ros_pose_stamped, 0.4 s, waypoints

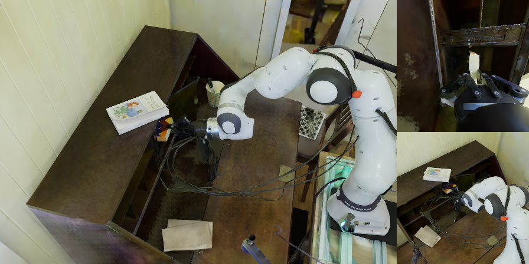R 739 -86 112, 96 8 -25, 25 0 97, 26. Camera 378 709 1137, 18 -61 -77, -96 -29 0
pose: {position: {x: 0.7393, y: -0.0858, z: 0.1124}, orientation: {x: 0.541, y: 0.577, z: 0.454, w: 0.410}}
gripper: {position: 0.0260}

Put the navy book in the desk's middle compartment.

pose: {position: {x: 0.7878, y: -0.0843, z: 0.0953}, orientation: {x: 0.549, y: 0.583, z: 0.436, w: 0.410}}
gripper: {position: 0.0002}
